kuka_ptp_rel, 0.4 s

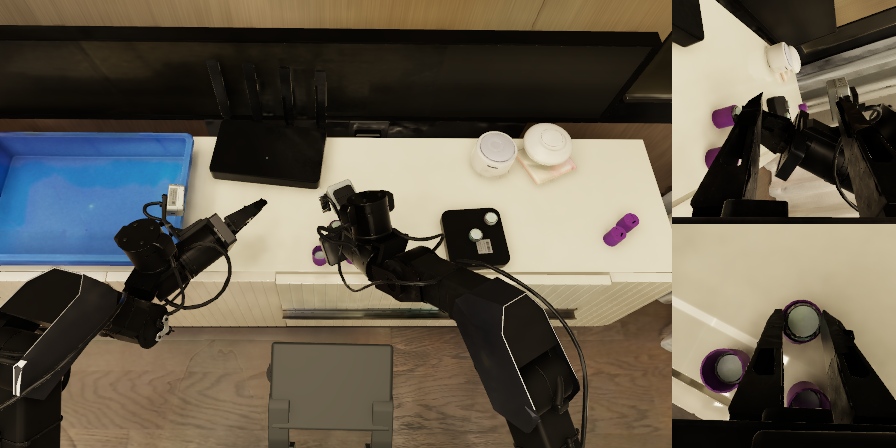R joints 35 131 -114 2 -14 -7, 543 -8 43, 64 34 -70, 47 -88 0, 20. L joints -20 115 -60 -72 -30 -54, 521 123 144, 70 -71 -5, -22 -29 93, 41. Camera 150 1 854, 44 0 -90, 3 -100 2

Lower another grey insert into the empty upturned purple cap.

R: PTP_REL {A1 -0.02, A2 -0.11, A3 0.21, A4 -0.43, A5 0.18, A6 0.38}
R: GRIP(34.0)
L: GRIP(41.9)
